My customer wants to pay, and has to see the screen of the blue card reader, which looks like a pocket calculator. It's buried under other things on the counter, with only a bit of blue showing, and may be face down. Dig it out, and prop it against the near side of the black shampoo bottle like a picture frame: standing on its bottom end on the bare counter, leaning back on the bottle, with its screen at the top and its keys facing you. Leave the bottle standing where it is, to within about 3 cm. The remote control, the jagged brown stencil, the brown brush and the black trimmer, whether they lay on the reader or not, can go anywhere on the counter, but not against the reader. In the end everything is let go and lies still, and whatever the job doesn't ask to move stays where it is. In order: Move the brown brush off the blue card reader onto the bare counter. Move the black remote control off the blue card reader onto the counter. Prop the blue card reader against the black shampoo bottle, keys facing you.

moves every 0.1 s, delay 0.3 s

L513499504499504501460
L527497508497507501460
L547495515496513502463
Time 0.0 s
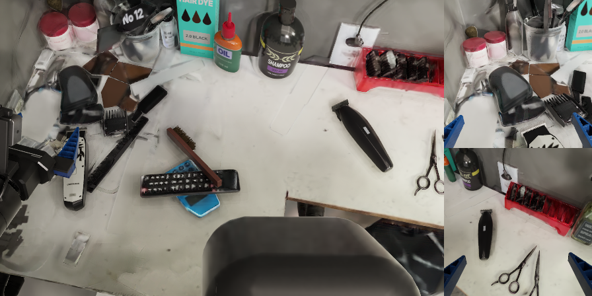C562 R610650337469557576592498540101e631652236 L430683358524528593597501475101e416697241

L560493519495517504482
L565492520494518504494
L565491520495518504500
L561492518495519505500
L557494516495519506500
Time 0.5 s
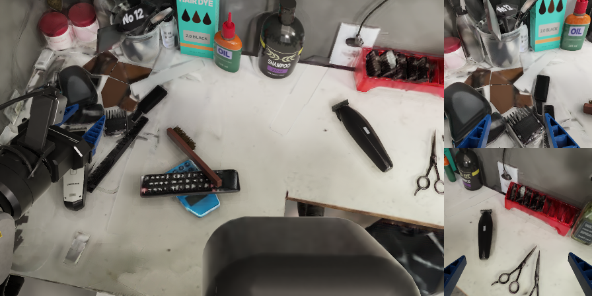C562 R610650337469557576592498540101e631652236 L447682363538535586591501459050e413695252

L545495512497519508500
L536496507497519510500e494465538
L526498505498517511500e492462532
L520499503499517511500
L516500500498517511500
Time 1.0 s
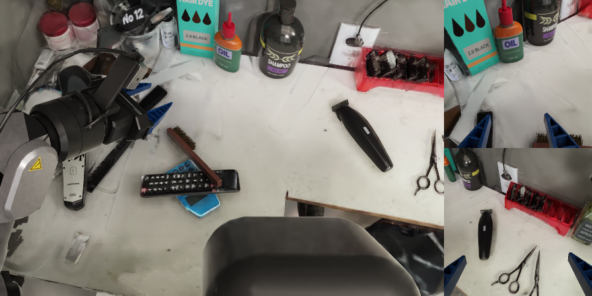C562 R610650337469557576592498540101e631652236 L479679371561548562569506428050e413683282

L514500500499517512500
L511500499500517512500e501464521
L509500497500516512500e500462518
L503502498500515513500
L504502496500516513500
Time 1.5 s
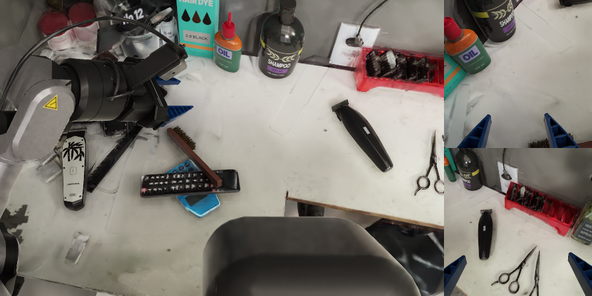C562 R610650337469557576592498540101e631652236 L489680370567563540540516410050e414668296

L503501495501516512500
L503501495501517512500e509470513
L501502494501516513500e509468512
L497502495501515514500
L498503494501516513500
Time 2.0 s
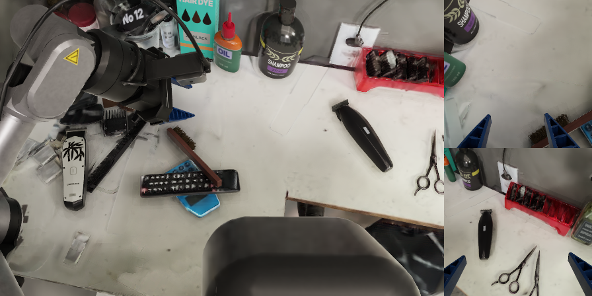C562 R610650337469557576592498540101e631652236 L491681368560577521506522403050e419654305

L499503494501516513500
L496503494501516514500
L496502494502515514500
L496502494502515513500
L496502494501516513500
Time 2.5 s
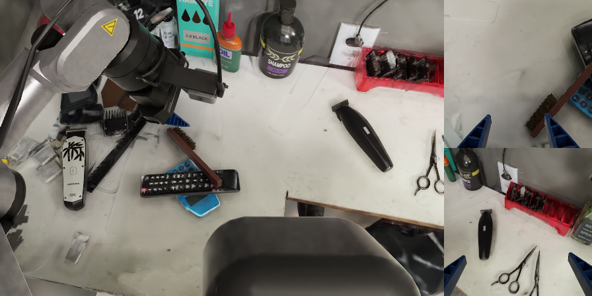C562 R610650337469557576592498540101e631652236 L491683364544589507471522407050e425639310

L496503494501516514500
L496503494502516514500
L496502494502516514500
L497502494502515513500
L497502495501513511500
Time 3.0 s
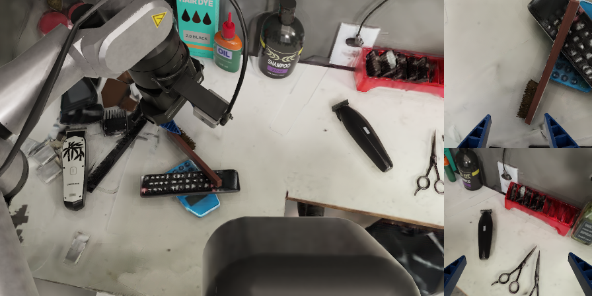C562 R610650337469557576592498540101e631652236 L489685361523597500440514421050e433625312

L498502496501511510500
L498500498501507507500
L499500498500505504500
L499500499500503502500
Le503493498
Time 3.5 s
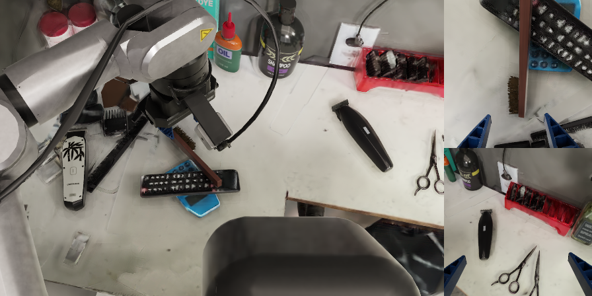C562 R610650337469557576592498540101e631652236 L488686358504600499422503437050e441617312

Le502493498
hold
hold
hold
hold
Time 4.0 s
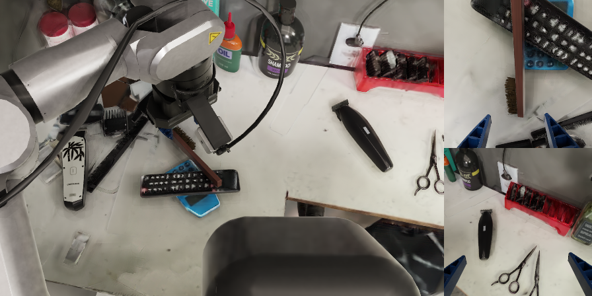C562 R610650337469557576592498540101e631652236 L488686357500600499419500441050e444614311

hold
hold
hold
hold
L501513500
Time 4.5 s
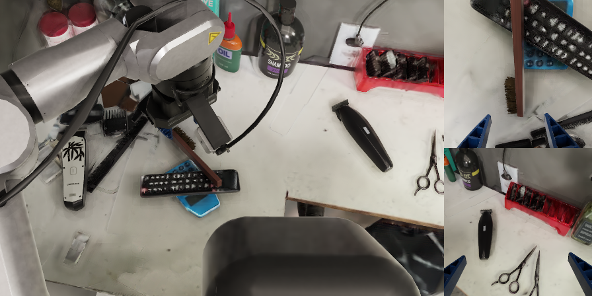C562 R610650337469557576592498540101e631652236 L487686357500600499419500441050e443615311

L502524500
L501527498
L501515498e503498500
L501512499e504496499
L500512501
L501513499
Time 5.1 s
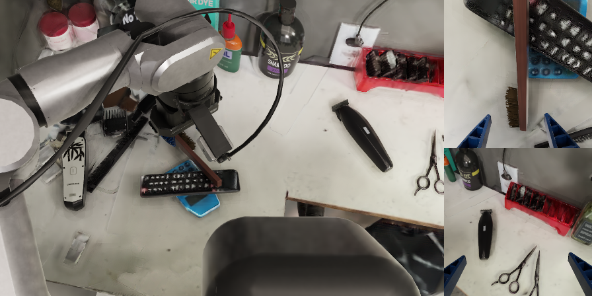C562 R610650337469557576592498540101e631652236 L488693358501600500419501441050e443617312

L500511499
L500509499
L500509499
L501509499e504498500
L501508500e504498500
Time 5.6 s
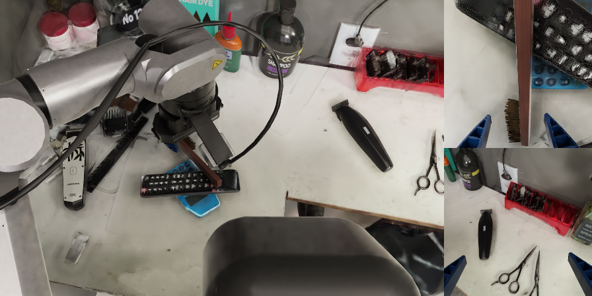C562 R610650337469557576592498540101e631652236 L489699357501600500419500441050e444617312

L500506500
L500504500
L499503500
hold
hold
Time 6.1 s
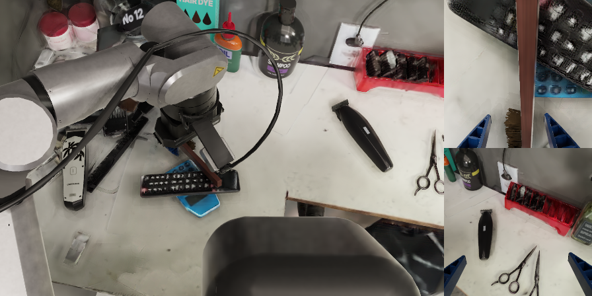C562 R610650337469557576592498540101e631652236 L489702357501600500419500441050e445617312

hold
L500501500500500500460
L500501500500500500460
L500500500500500500464
L500500500500500500476
L500500500500500500476
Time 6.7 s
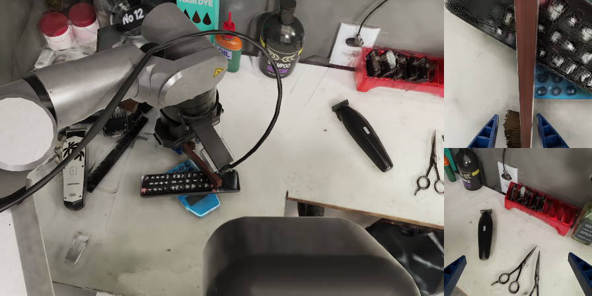C562 R610650337469557576592498540101e631652236 L489702357501600500419500441030e445617312

L500500499500500500476
L501488508502501502490
L503476516504502503490
L507481528508502504490
L508493535509502506490
L506500527507502505490
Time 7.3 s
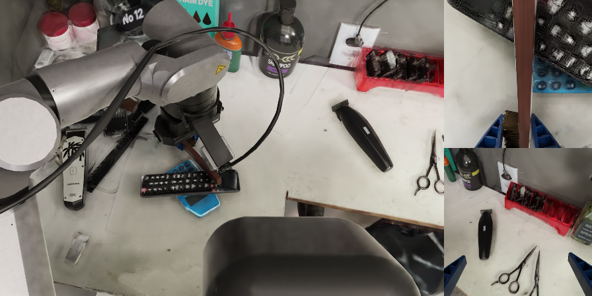C562 R610650337469557576592498540101e631652236 L489701358499600500419499441025e446617312

L505501524506501504490
L504502526507502504490
L504504523506502504490
L502503515504501503490
L502507508503500502490
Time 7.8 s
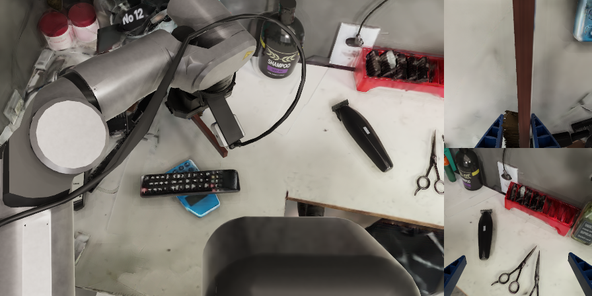C562 R610650337469557576592498540101e631652236 L492697374491598515417500445025e458619314

L501511504
L500511502
L500508502501500501490
L500507502
L501507501501501501490
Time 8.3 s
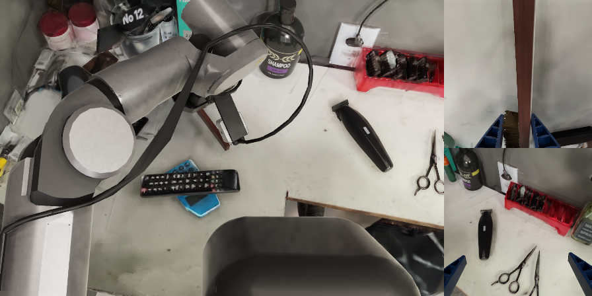C562 R610650337469557576592498540101e631652236 L493700380487597521416500446025e464622314

L500506501
L501506501e497507502
L500506501501500500490e497507502
L502503500
hold
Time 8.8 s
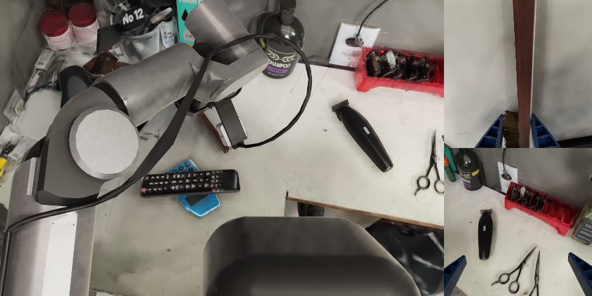C562 R610650337469557576592498540101e631652236 L493704381486596522415500447025e464624315

hold
hold
hold
L501492500500500500540
L501484500500500500540
L501470495500496499538
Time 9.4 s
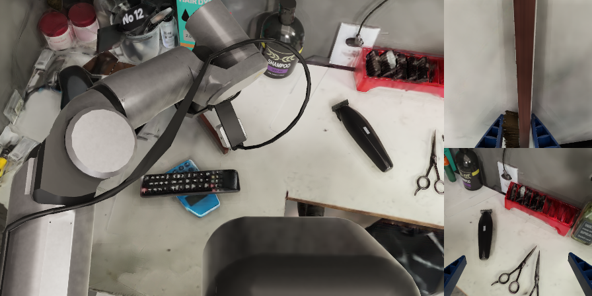C562 R610650337469557576592498540101e631652236 L493706381486596523416500447025e464626315

L499461491500492498518
L499468480499486496500
L499480471498480495500
L498488467497478495500
L498491468498478495500
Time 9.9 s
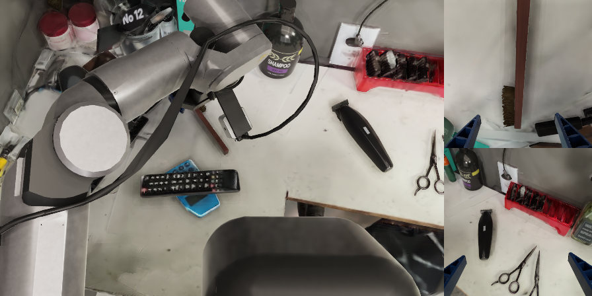C562 R610650337469557576592498540101e631652236 L493694377486597520421501439070e462620313

L498492468498478495500
L498491467497478495500
L498491467497478494500
L498491467498478494500
L498491468498478495500
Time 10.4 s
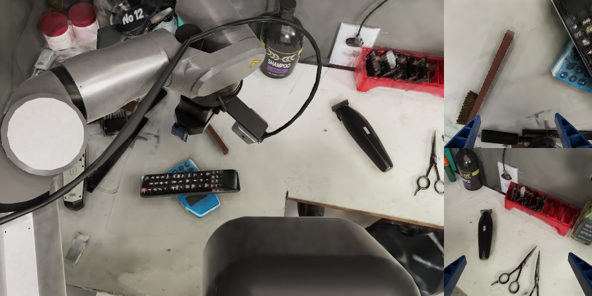C562 R610650337469557576592498540101e631652236 L492689360489599510454504411070e454611311

L498491468498478495500
L498493473498481495500
L497494477498485496500
L498496484499490498500
L499497490500494499500e489503499
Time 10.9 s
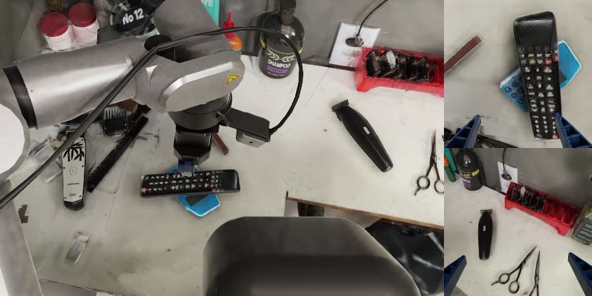C562 R610650337469557576592498540101e631652236 L491686344496600502492502400070e444605307

L499499496500497499500e492505501
hold
hold
hold
hold
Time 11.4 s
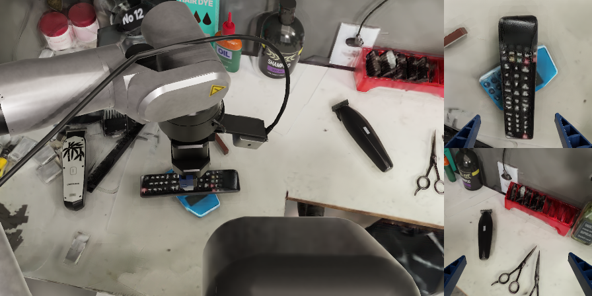C562 R610650337469557576592498540101e631652236 L490684337500600500509500400070e438604305

L500514499
L500525499
L499527498
L499515499
L499512500
L500514501
L500514499e499511505
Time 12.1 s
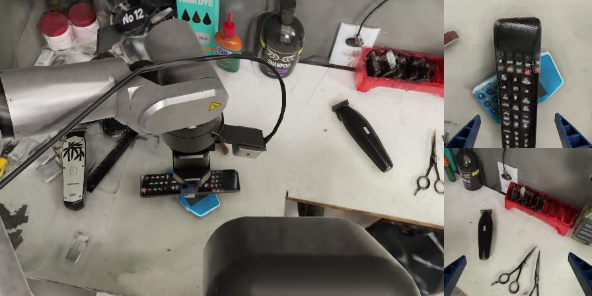C562 R610650337469557576592498540101e631652236 L490692337501600500509500400070e437607306

L500511499e498510505
L501509499
L500507499
L500507499
L500507500500501500500
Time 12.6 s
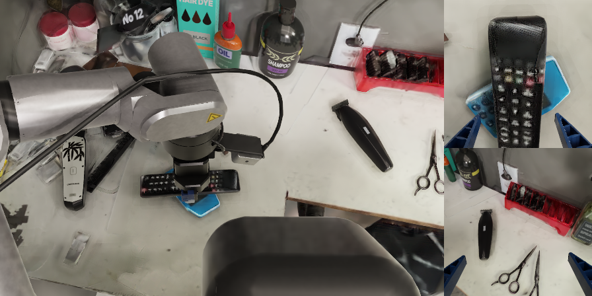C562 R610650337469557576592498540101e631652236 L490698337501600500510500400070e437611308

L500507500
L499505500
L499503500
hold
hold
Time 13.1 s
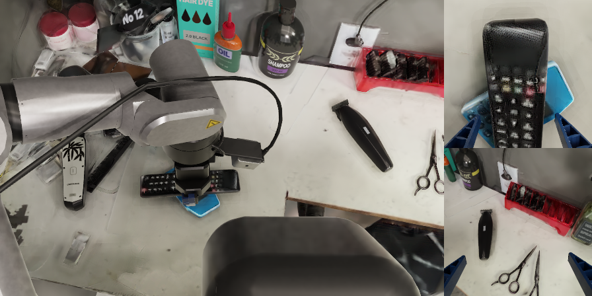C562 R610650337469557576592498540101e631652236 L491701337501600500509500400070e437612309

hold
L500501500500500501460
L500500500500500501460
L499500500500500500460
L499499501500500500460
L500500500500500500460
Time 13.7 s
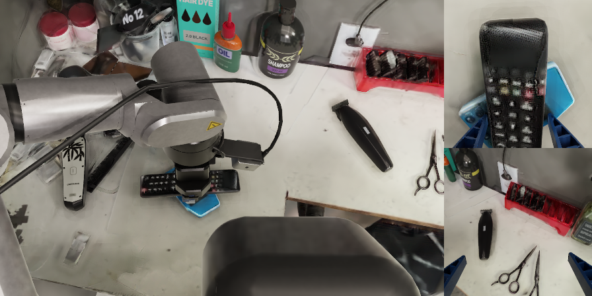C562 R610650337469557576592498540101e631652236 L491702337501600500508500400050e437613309

L500500500500500500460
L501485490500503500490
L501471481500506500490
L504478474501510499490
L504493468501512500490
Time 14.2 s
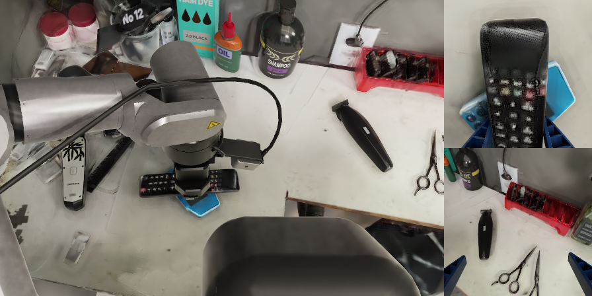C562 R610650337469557576592498540101e631652236 L490701337501600500509500400043e437613309

L503500468500510500490
L503501470500510499490e491503498
L502503471501510499490e492505500
L502504473500509500490
L502502483500506500490
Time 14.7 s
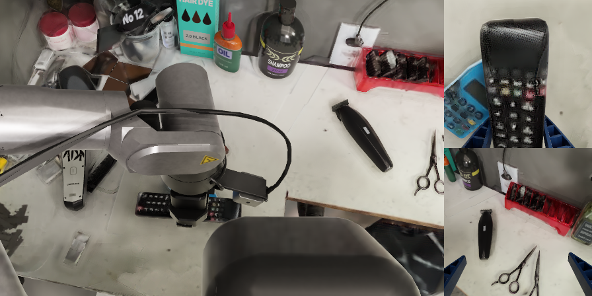C562 R610650337469557576592498540101e631652236 L491695322500600500491500400043e434607305

L502507492500503500490
L502511496
L500512496500501500490
L500510496
L500508497e498509504
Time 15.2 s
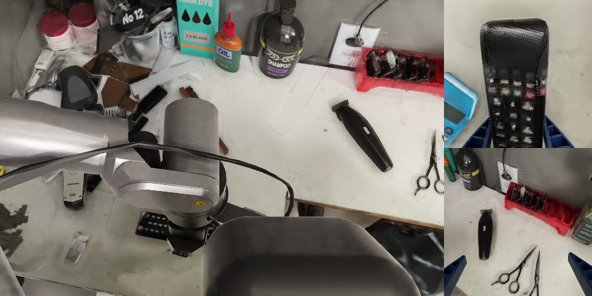C562 R610650337469557576592498540101e631652236 L491698312500600500480500402043e432608305

L500507497499501500490e498509504
L501507497
L501507498
L500507498
L500504498
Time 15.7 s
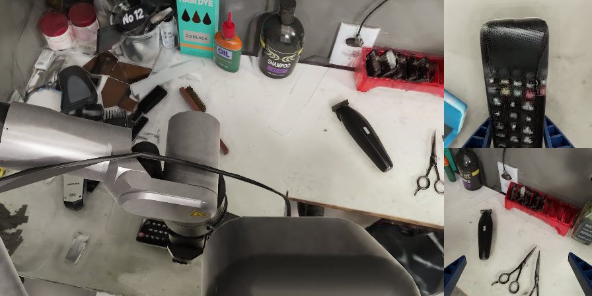C562 R610650337469557576592498540101e631652236 L491702311500600500479500402043e432612307

L500502498
hold
hold
hold
L500493500500501500537
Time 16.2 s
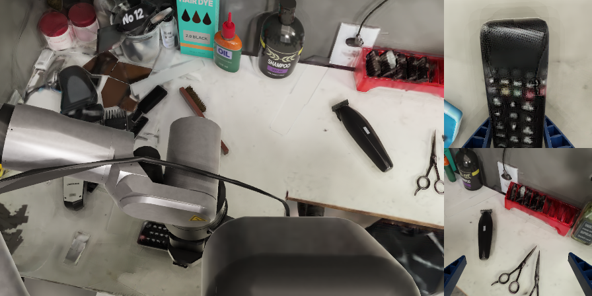C562 R610650337469557576592498540101e631652236 L491704310500600500479500402043e433612307

L500485500500501500537
L502473506502505501531
L502466511503509502511
L504475519504515503500
L504487524504519505500
L504494524504521506500
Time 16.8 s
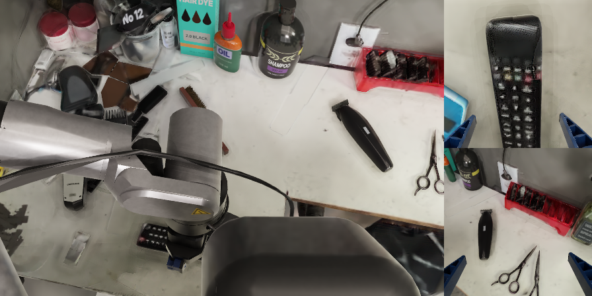C562 R610650337469557576592498540101e631652236 L491697311498600500473500404079e433610306

L504496524505521506500
L504497523505521506500
L503497523504521507500
L502498520503517506500
L502499517503514504500
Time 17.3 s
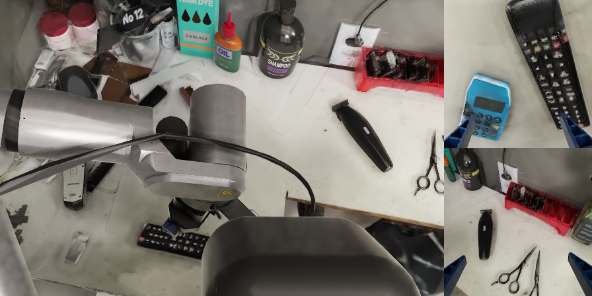C562 R610650337469557576592498540101e631652236 L493692323491599510440502420079e439608307

L501499512502510503500e507492497
L500499508502506502500e506490496
L500498505502503501500
hold
hold
